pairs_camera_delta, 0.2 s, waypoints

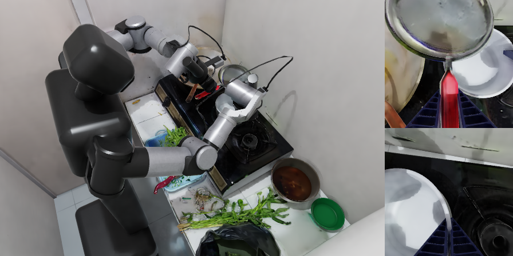R 240 -58 1147, 26 15 95, 65 70 -29, 6. L 94 -170 1123, 50 23 84, 52 69 -50, 23. Camera 1081, 0 -58 -81

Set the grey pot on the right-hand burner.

R: position x=+23 y=+7 z=-61 rotation rx=+0.5 ry=+0.2 rz=+0.3 grip=-6 | L: position x=+0 y=+0 z=+1 rotation rx=+0.0 ry=+0.0 rz=+0.1 grip=-23
